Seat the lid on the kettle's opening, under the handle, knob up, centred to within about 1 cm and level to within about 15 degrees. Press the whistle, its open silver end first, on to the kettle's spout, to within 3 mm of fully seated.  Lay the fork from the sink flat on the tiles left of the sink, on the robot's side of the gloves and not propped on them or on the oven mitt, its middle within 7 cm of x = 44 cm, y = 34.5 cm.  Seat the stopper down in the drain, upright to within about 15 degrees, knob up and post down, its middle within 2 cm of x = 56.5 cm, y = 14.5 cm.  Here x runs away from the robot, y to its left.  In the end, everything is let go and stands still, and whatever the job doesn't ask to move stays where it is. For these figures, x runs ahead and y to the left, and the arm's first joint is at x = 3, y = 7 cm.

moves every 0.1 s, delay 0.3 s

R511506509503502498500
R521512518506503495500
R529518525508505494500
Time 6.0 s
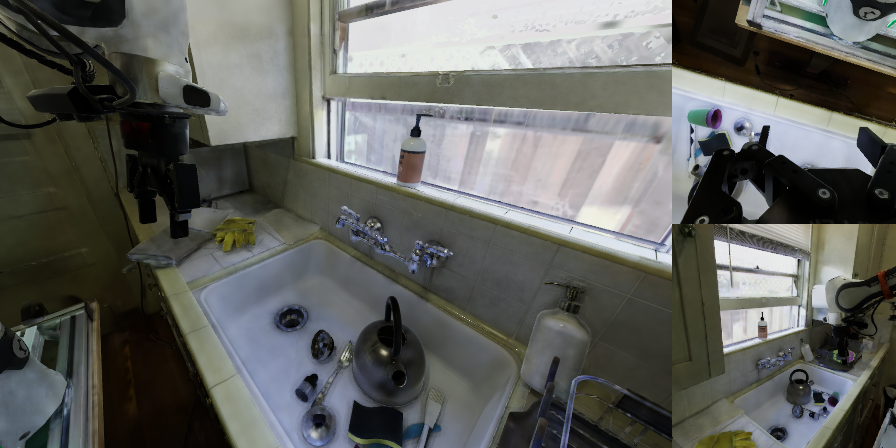C528 R436549334491597478416505554088e350452279

R533522528509507494500
R535523529509508495500
R535523529510508495500
R535523530510508495500
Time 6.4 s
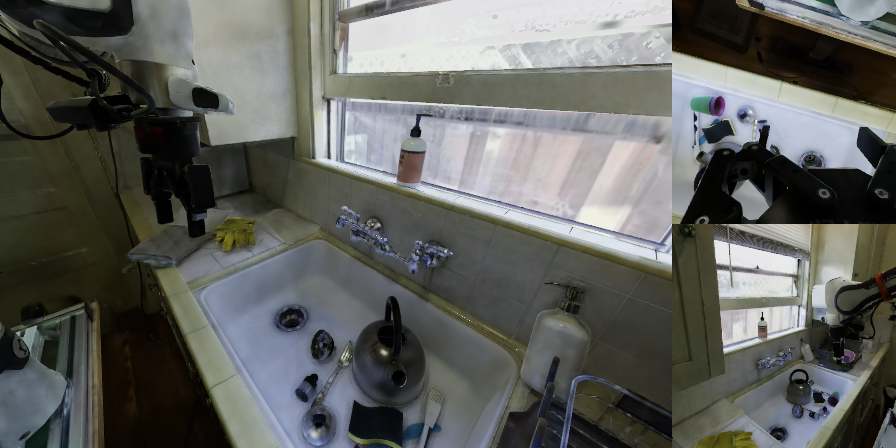C528 R442551339496599483417506555088e352451280

R536523530510508495500
R536522529510508495500
R537522529510508495500
R537522530510508495500
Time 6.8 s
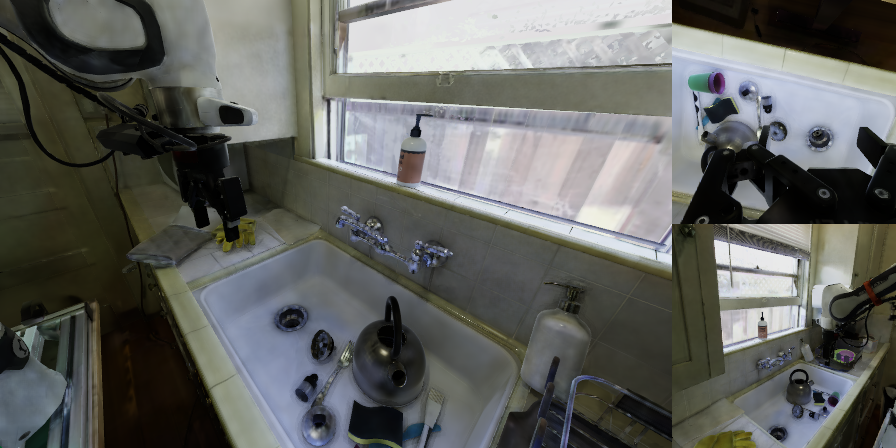C528 R451557347503600493421506560088e360447285

R536520528510508496500
R529515522507506498500
R526512520506506498500
R524509519506505498500
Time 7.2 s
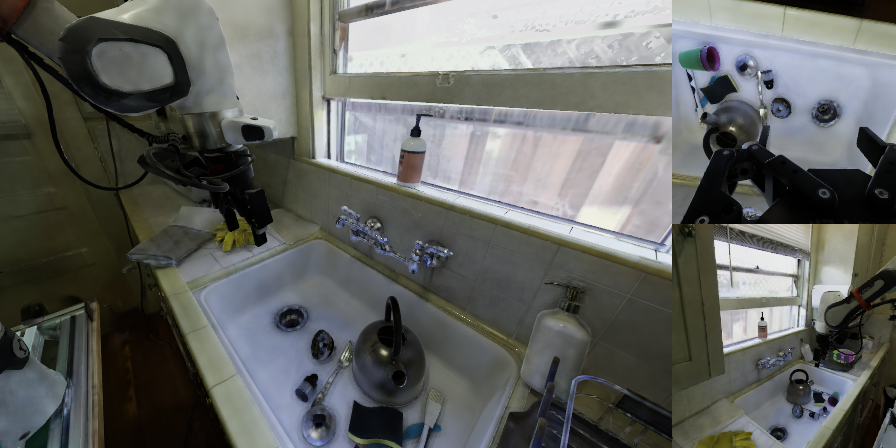C528 R461564355509599503425505565088e368444292

R521508519506504498500
R519508517505504499500
R516507515505503499500
R515505513504503499500
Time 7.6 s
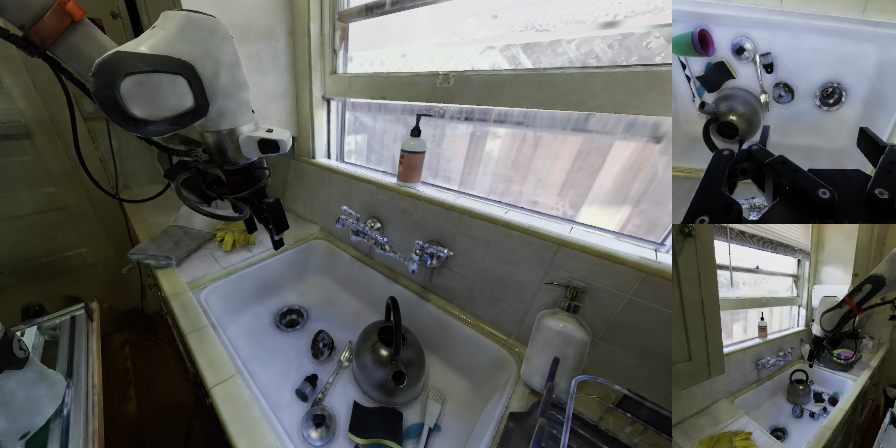C528 R467568360513599509428503569088e375443297

R514504512504502499500
R513504511503502499500
R513504511503501499500
R512504510503501499500
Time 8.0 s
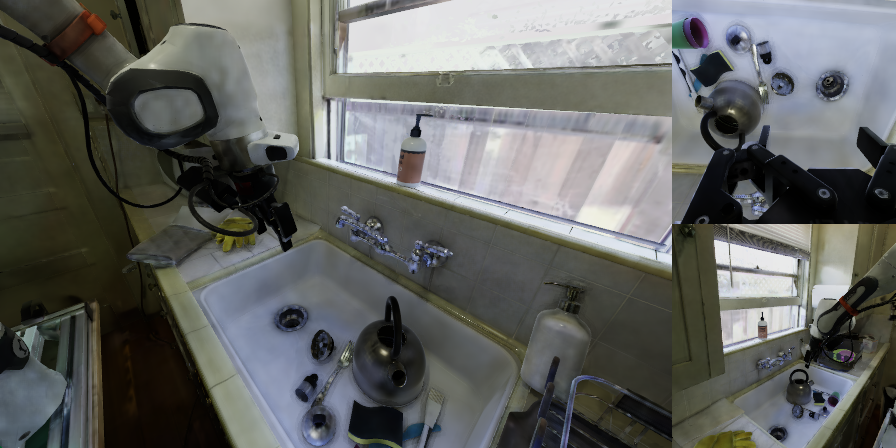C528 R471570363515598512430502571088e380442300

R510502509
R509501507
R507500505
R507499505
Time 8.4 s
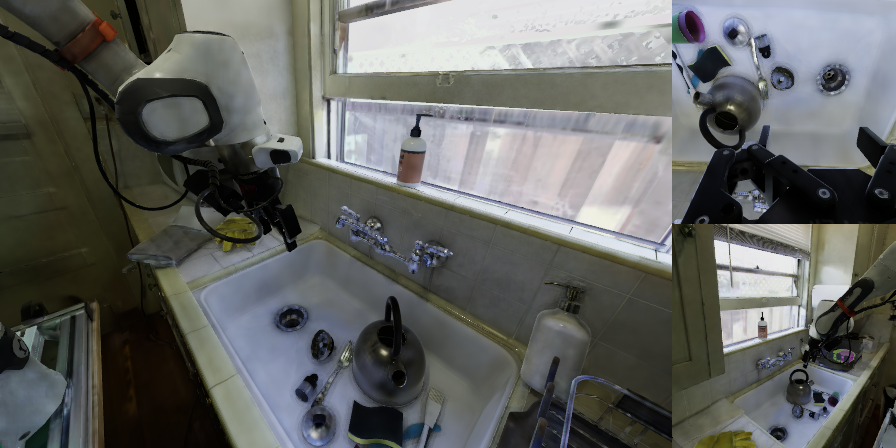C528 R473571365516598514431501572088e382442301

R506499504
R506499504
R505500503
R504501502
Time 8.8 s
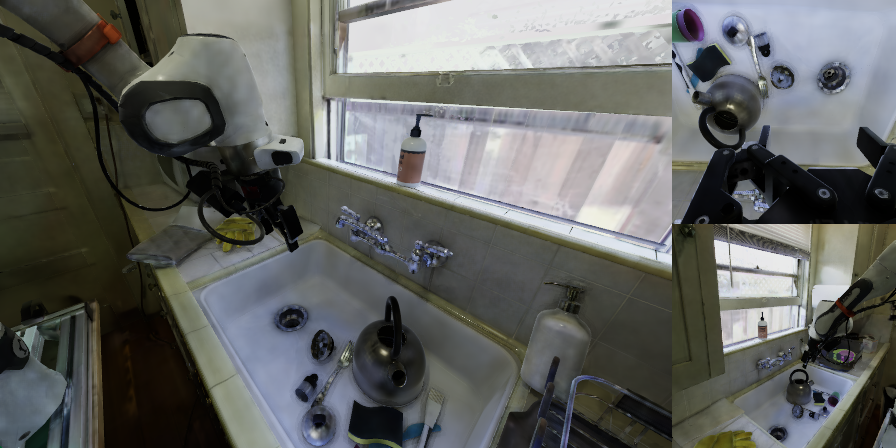C528 R473571365516598514431501573088e383442302

R502501501
hold
hold
hold
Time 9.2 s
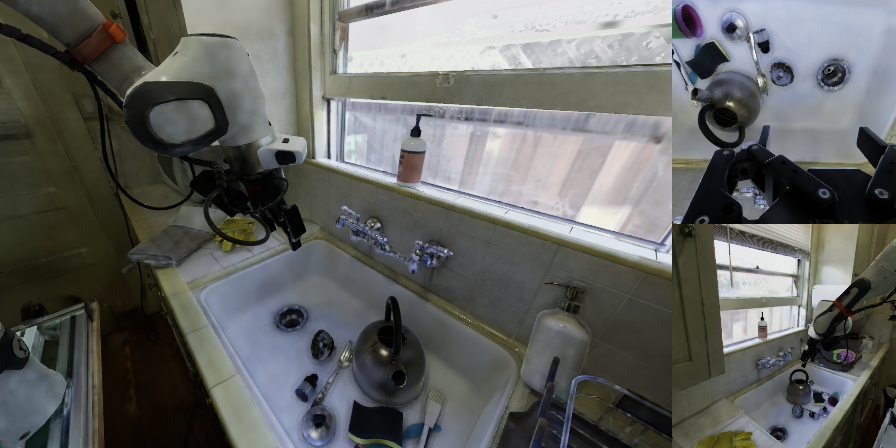C528 R475571366516597515431500572088e384442303

hold
hold
R503511492501505504489
R508524485501510508489
R510530482501512510492
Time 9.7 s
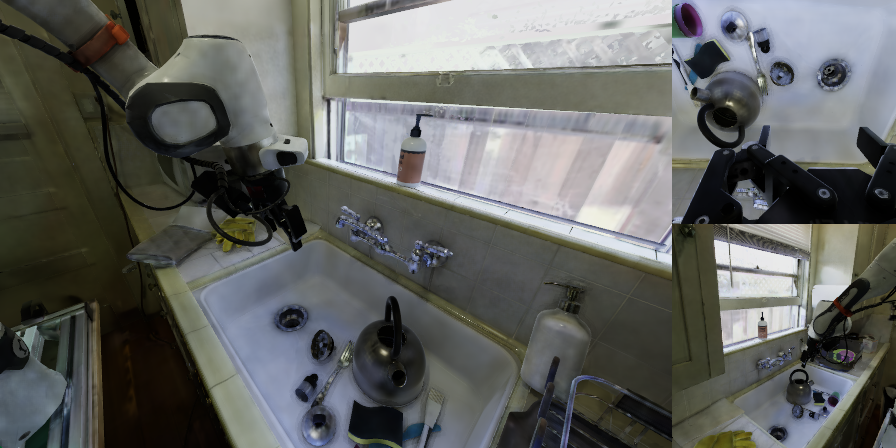C528 R475571366516597515431500572088e385443303

R513537479500513511489
R515540480500514512489
R514537483499513511492
R515538482499513512489
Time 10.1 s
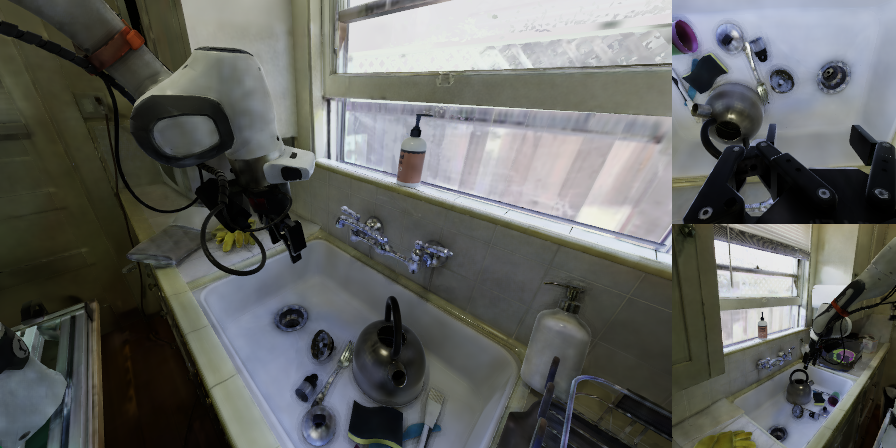C528 R476576362511598517438494578076e388443305

R514539481498514513489
R513536483499513513489
R514537481498513514484
R514539479498514514489
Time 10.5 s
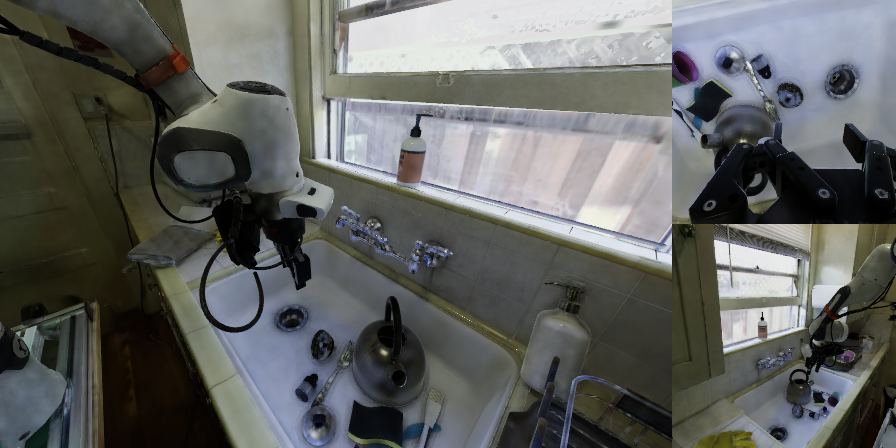C528 R480587356503599516451487586063e398445312

R513535481498513513492
R514537480498514514495
R514539480498515515495
R513536482498514514500
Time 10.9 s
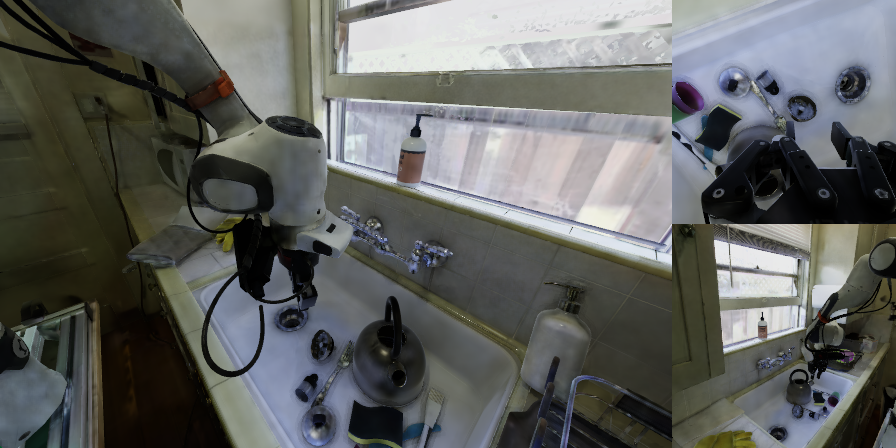C528 R484597350494599516466483592043e408449319

R514538480497515514500
R514539480496516515500
R512536483496516514500
R513537482496516514500
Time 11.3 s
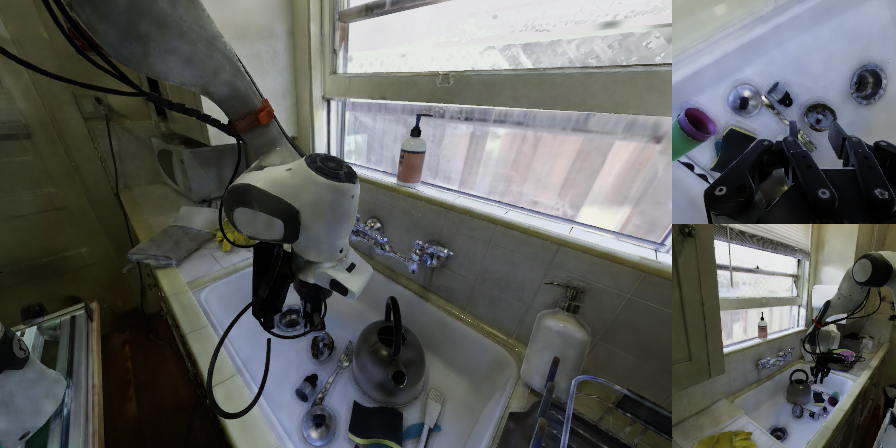C528 R487608343485598515480482596038e419456324

R514539482495517515500
R512535483496516514500
R514537482495517514500
R513536482494517514500
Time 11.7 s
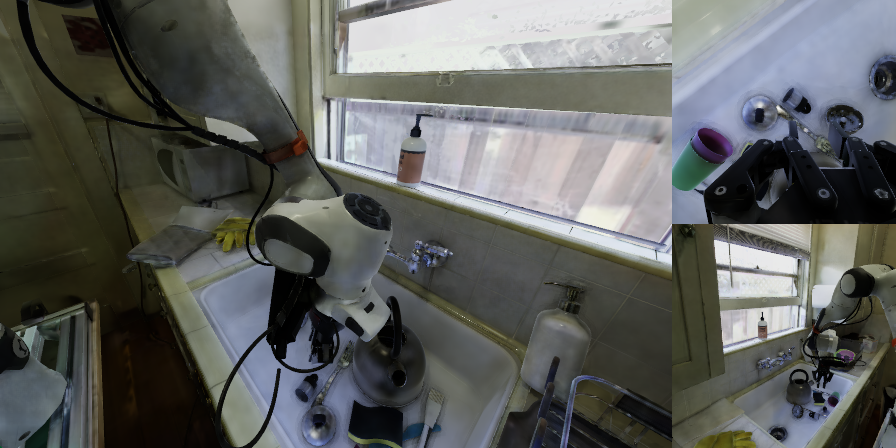C528 R491618337475596515495484599038e430465328

R512534484494516514500
R509525489496513511500
R508521491496511510500
R506517493496510509500
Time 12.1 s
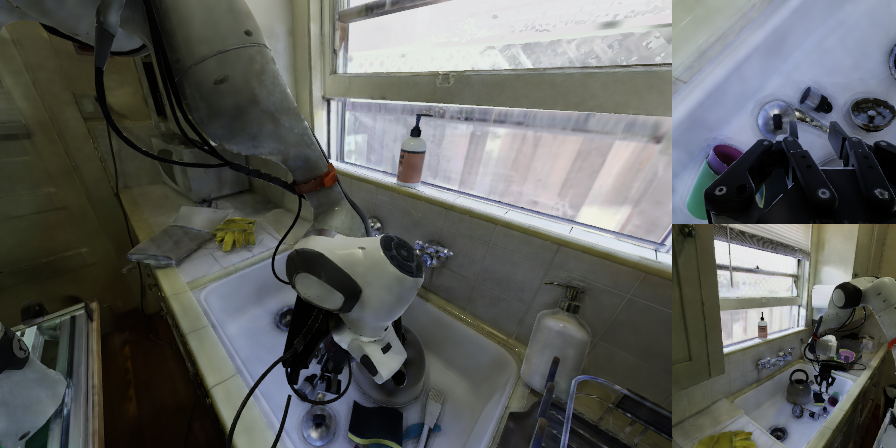C528 R494629331467593514510488599038e440475329

R506514494496510508500
R505512494497509508500
R503510494497509507500
R502508494497508507500
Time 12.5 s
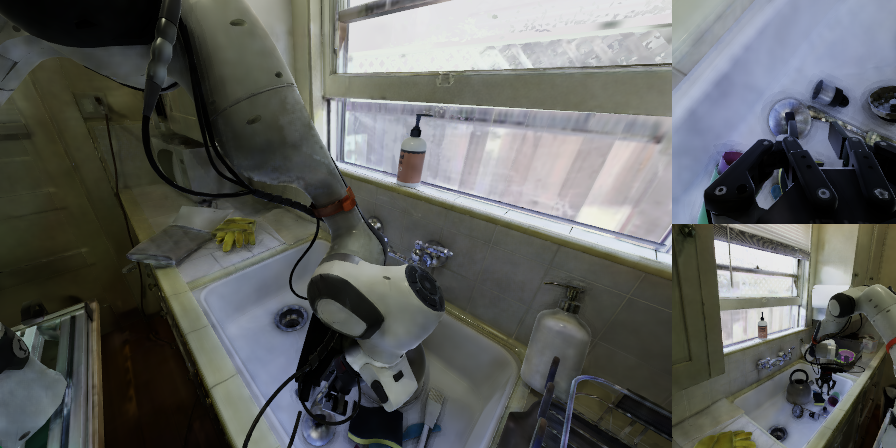C528 R497636327461591514518493598038e446484329

R502507494497508506500
R501506495497507506500
R501506495498507506500
R500503497498506506500
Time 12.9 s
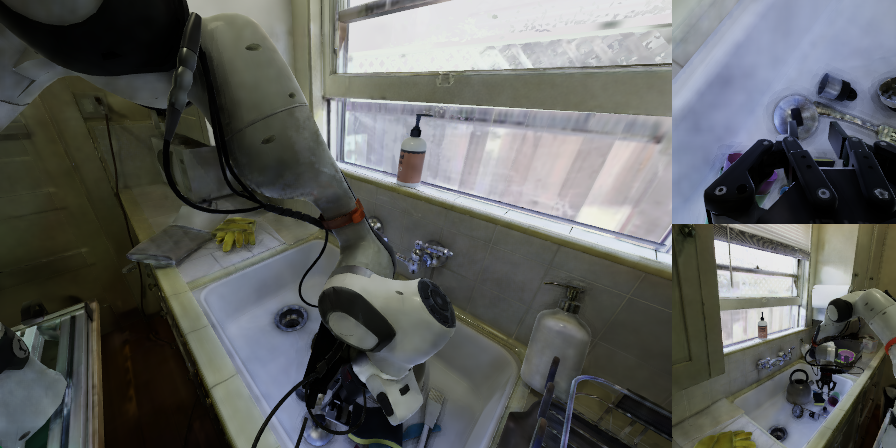C528 R498639325459590514523496597038e448489329

R499501497498506505500
R499499499498505505500
R498497499499504504500
R497497500499504504500
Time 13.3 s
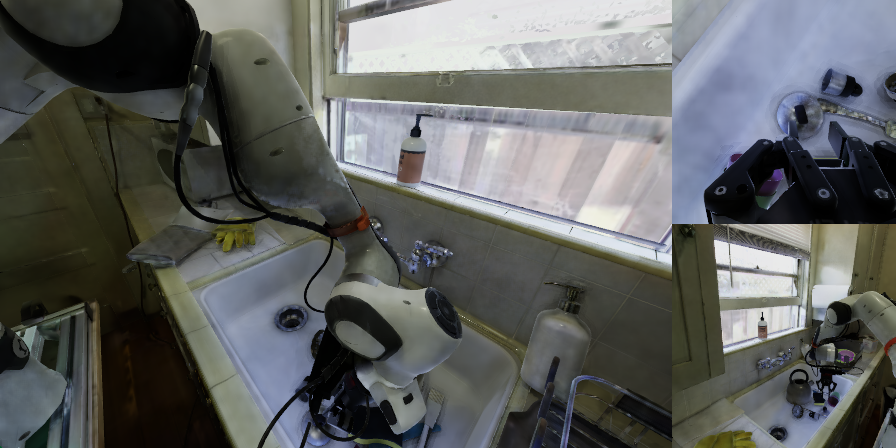C528 R499642324457589514526497597038e450492329

R497497499499504504500
R497497498499503503500
R498498498499502502500
R498499499
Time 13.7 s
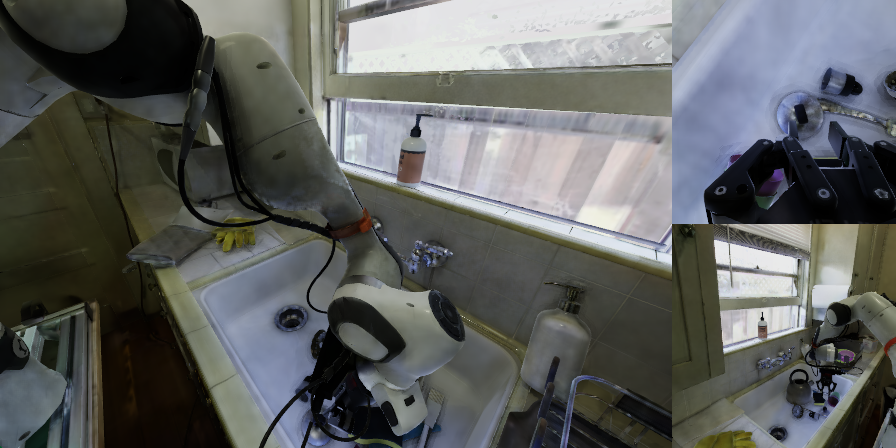C528 R499642324456589514528498596038e450493329

hold
hold
hold
hold
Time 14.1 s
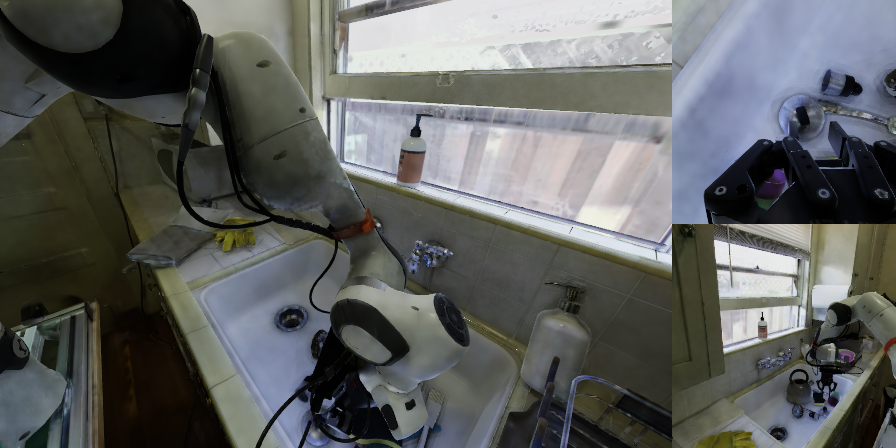C528 R499641324455588515530499595038e451493328

hold
hold
hold
R500499500503493497500
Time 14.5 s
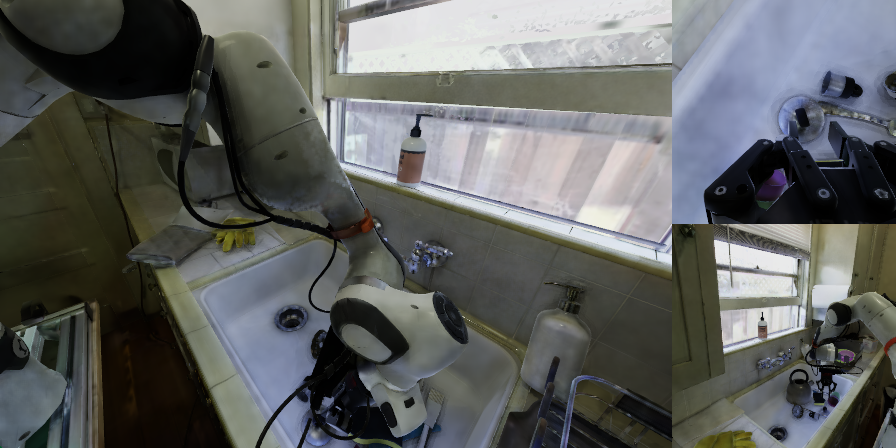C528 R498641324454588515530500595038e451493328

R499499500506486494500
R499499501509479491500
R497498500510476490500
R494496499511475490500
R492494499511474489500
R492493499510473489500
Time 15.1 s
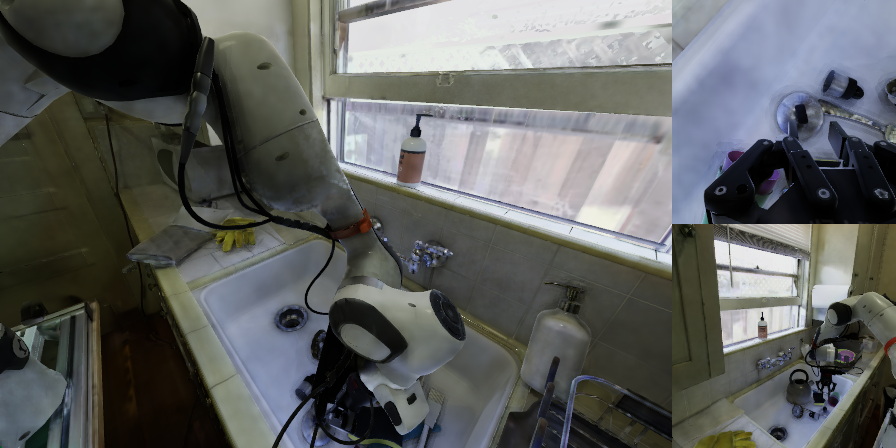C528 R499642324456589513518494598038e451493327

R491492499510473489500
R490492499509473490500
R490493499509473490500
R490493498508472490500
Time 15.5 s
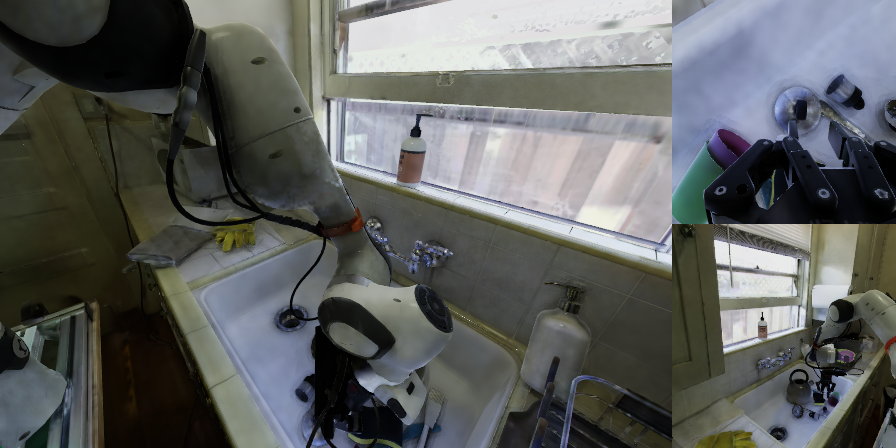C528 R499643325462592511493484599038e450490326

R490493497508472490500
R490493497508472490500
R490493497507472490500
R490493497507472490500
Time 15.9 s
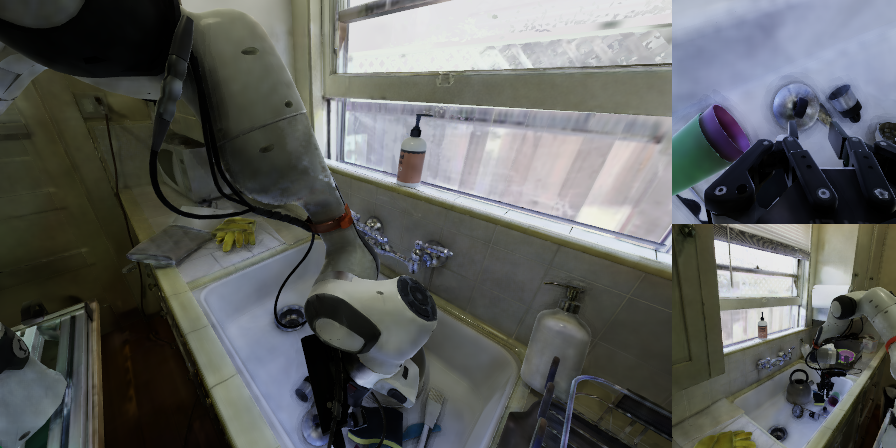C528 R499643325467594510466479592038e449487325

R490493497506472490500
R490493497506472491500
R490493496505471491500
R490493496504471491500
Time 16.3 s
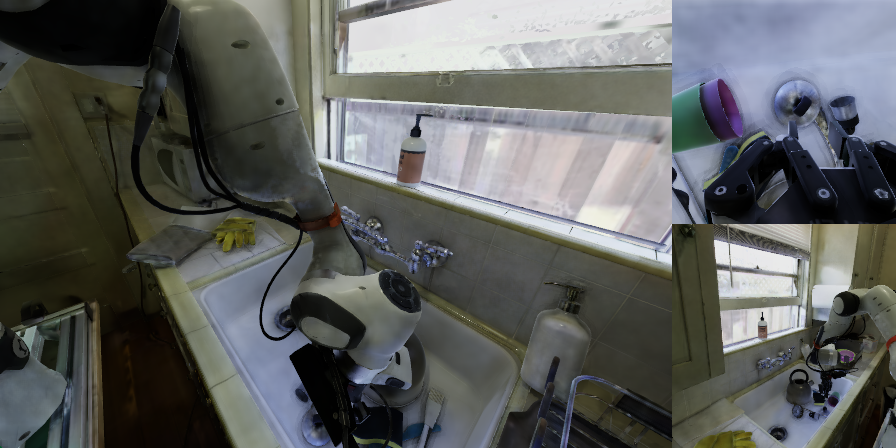C528 R498643325473596508442477578038e448484323

R490493496504471491500
R489493496504471491500
R489492496503471491500
R489492495503471491500
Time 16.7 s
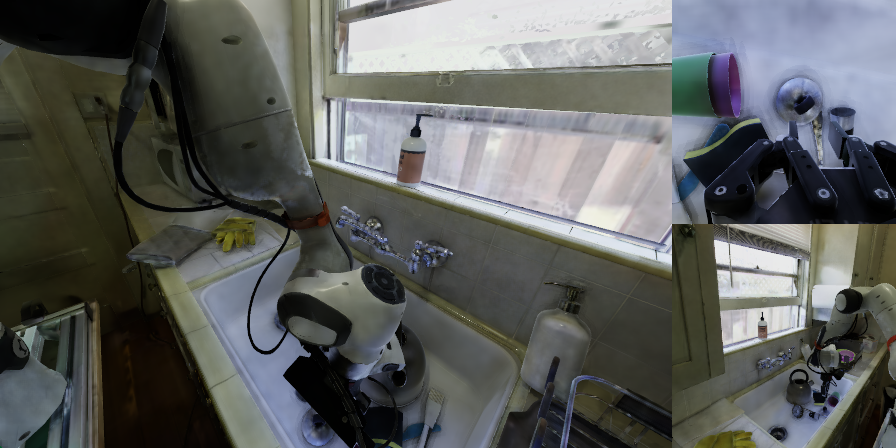C528 R498643326479598506421479558038e447482321

R489492495502470492500
R489493495502470492500
R490493495501470492500
R490493495501470492500
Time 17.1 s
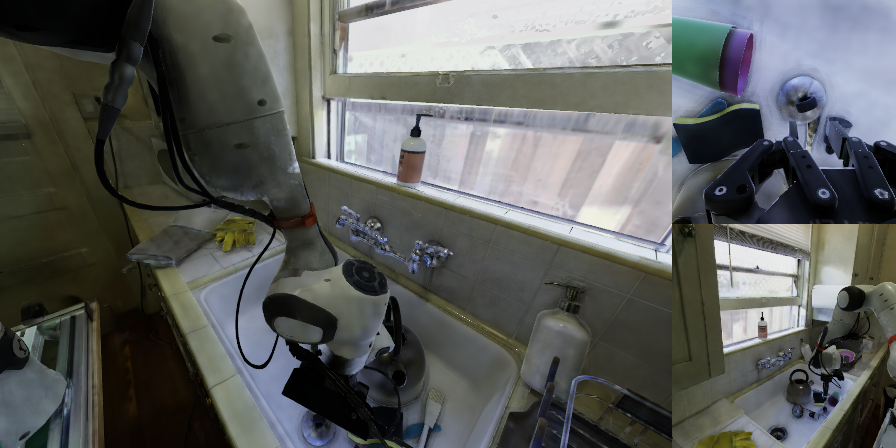C528 R497643326485599505407485534038e446480319

R490493495500471492500
R489493496500471492500
R489493496500470493500
R489493496499470493500
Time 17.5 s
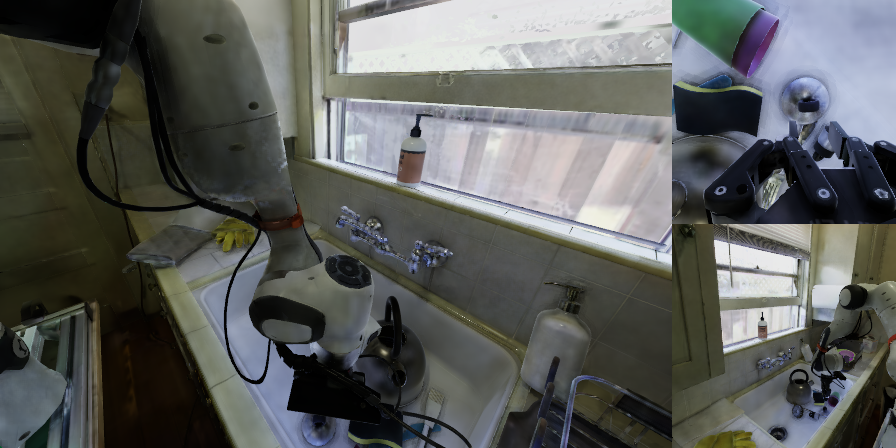C528 R497643326491600502401491507038e446479318

R490493495499470493500
R490493495498470493500
R490493494497470493500
R490493494497470493500
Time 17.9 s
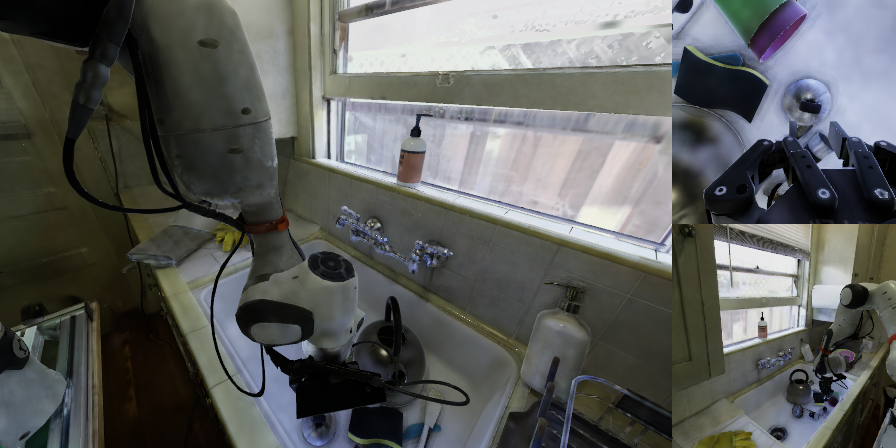C528 R496642327497600501402498479038e446478317

R490492493496470493500
R490492493495470494500
R490492494495470494500
R491492495494470494500
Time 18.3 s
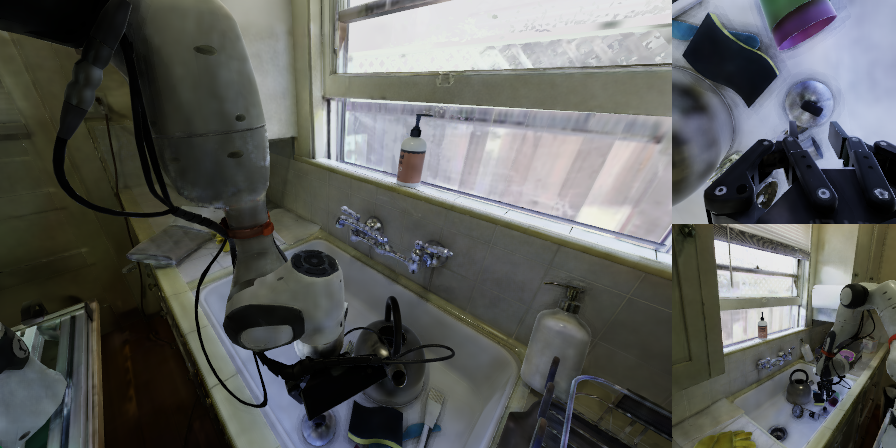C528 R495643327503600500412503453038e446478317

R491492495494470493500
R492492495494470493500
R492493495493470494500
R493494495495478496500
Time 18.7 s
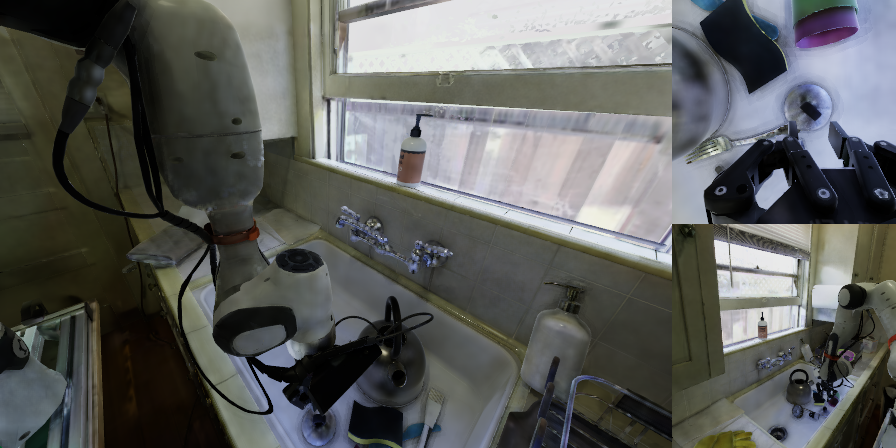C528 R494642327509600497428505431038e445478320

R494495495496486497500
R495496495498492498500
R496496493499495498500
R496496493499496498500
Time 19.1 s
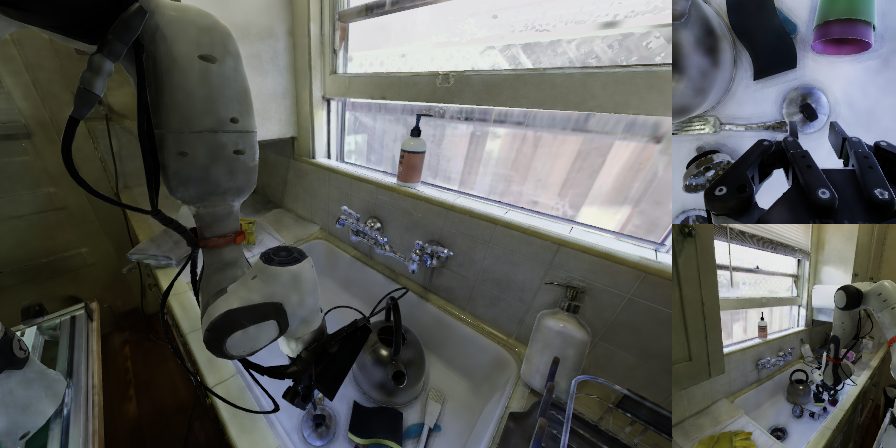C528 R493641327514599495447504415038e443478325

R496496493499496498500
R496497495499497498500
R497497498
R498498500
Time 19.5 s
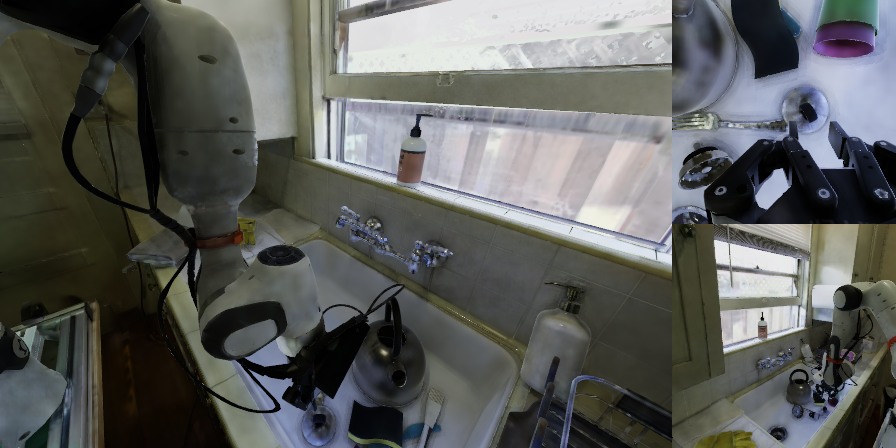C528 R493641327515599495450503413038e443478326

R500498501
R501498500
R501498499
R501498499
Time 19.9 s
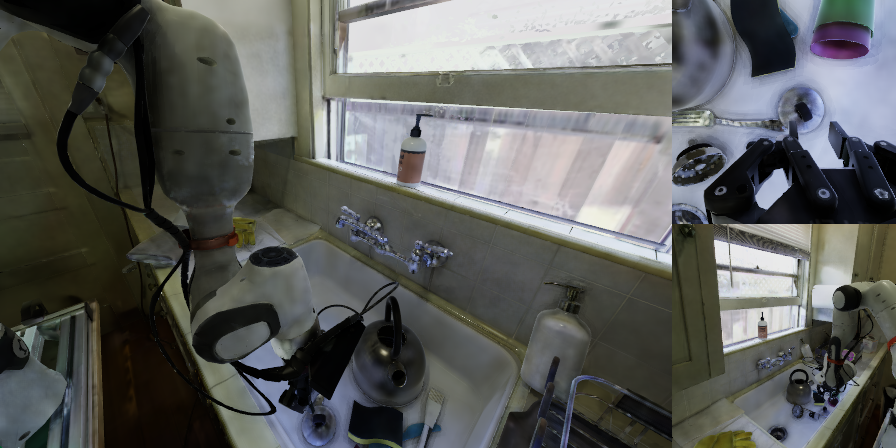C528 R492641326517598495452503412038e443478327

hold
hold
hold
hold
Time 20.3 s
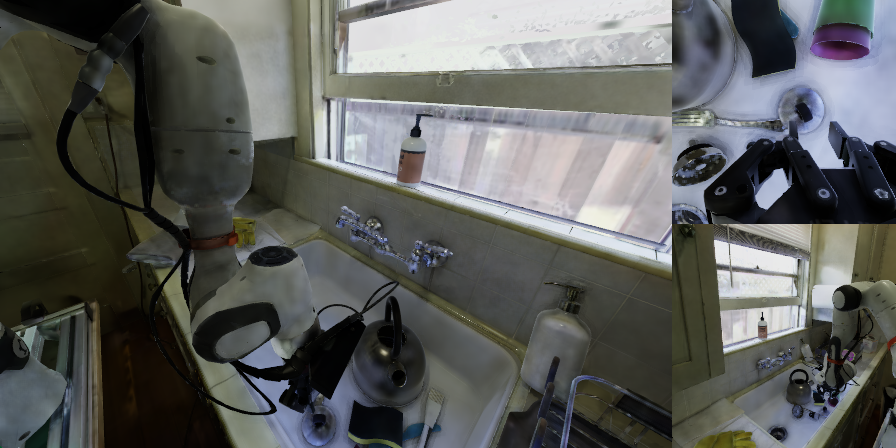C528 R492640326517598495452503412038e442478327

hold
hold
hold
hold
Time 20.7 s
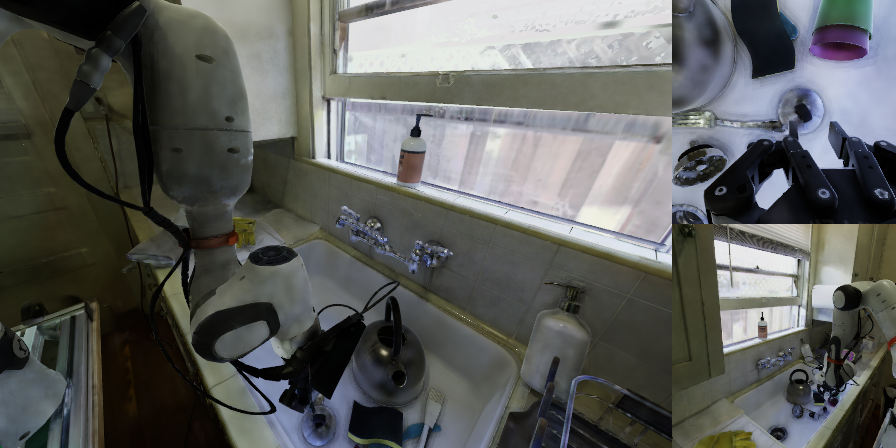C528 R492640325517598495452504412038e442478327

R501501502498508502500
R501501503496515503500
R502501505495521504500
R504501507493525503500
R506501506492526502506
R507502505492527502506
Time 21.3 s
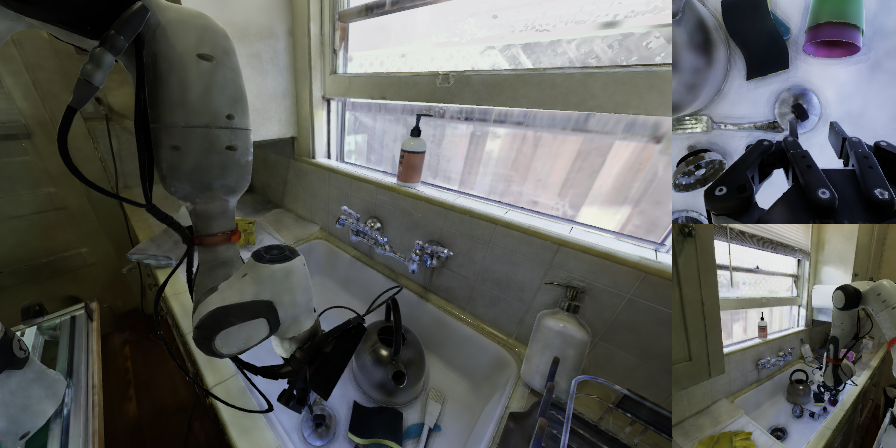C528 R491640325515599492446501416038e441477329

R508503504491527501506
R509504502490528500500
R511506500489527499500
R511508500489527498500
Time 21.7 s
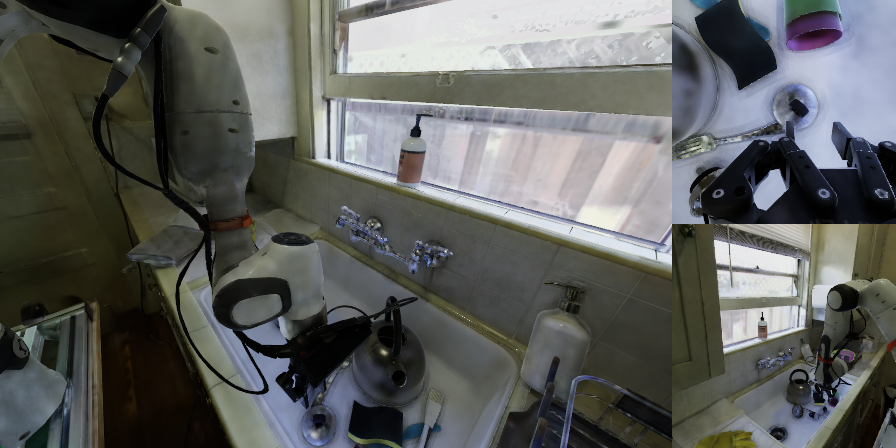C528 R491640327508598483427494432044e437477337

R512510501488527497500
R512510500487527497500
R513510500487526496500
R514510500486526495500
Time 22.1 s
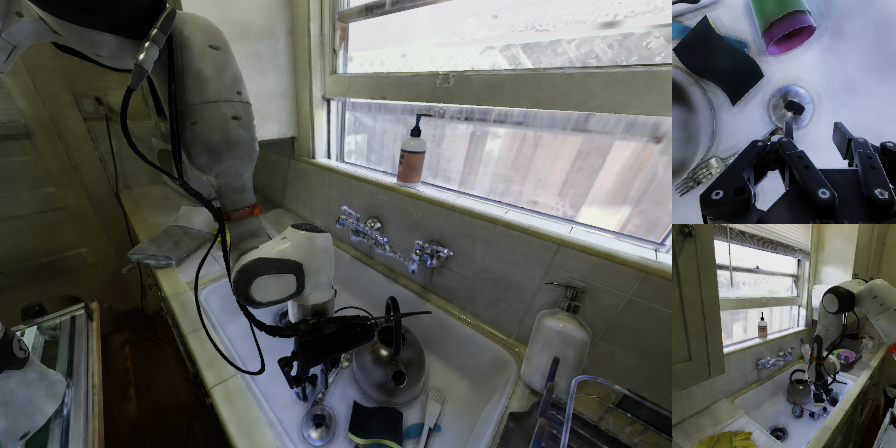C528 R491638328501596473412488453046e433478345

R514509500485525494500
R514509499485525493500
R515509500484525492500
R515508499484524492500
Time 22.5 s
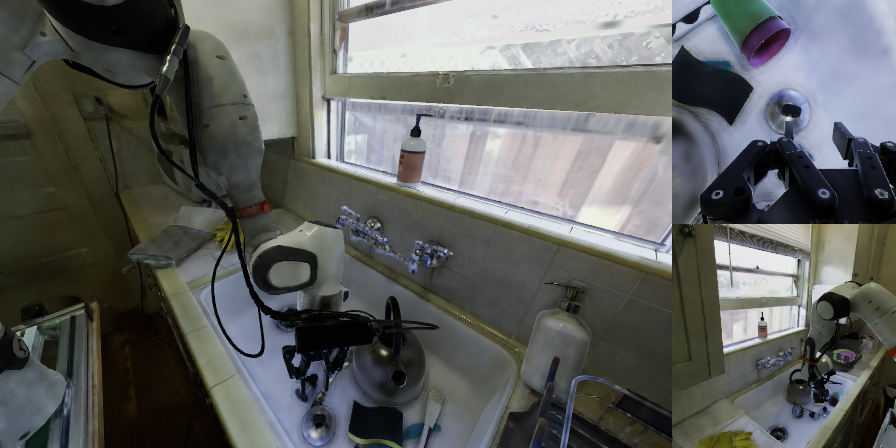C528 R491639330494593464403486478046e430482352

R516508499483524491500
R516508499483524491500
R515507498486517492500
R515507497490510494500
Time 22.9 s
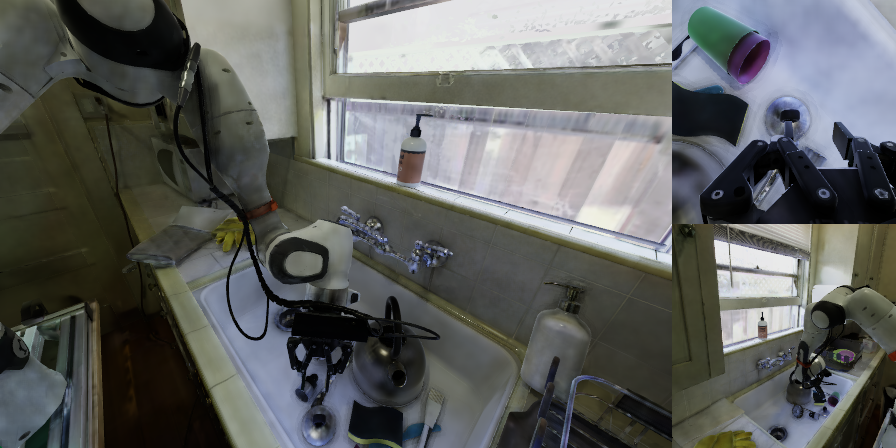C528 R491639331488589455401489503046e427488359

R514506496493505496500
R512505495495504497500
R511503496495503497500
R511503496496503497500
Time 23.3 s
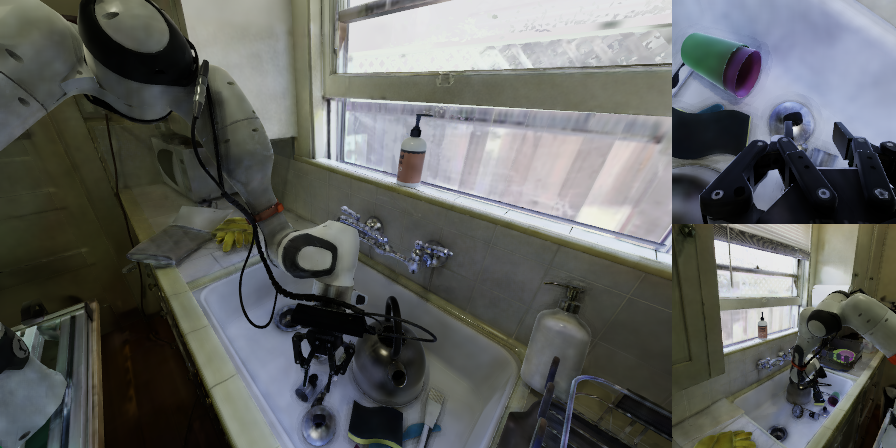C528 R492640331485585449402494519046e426493363

R509503497496501497500
R506503498497500498500
R503502498
hold
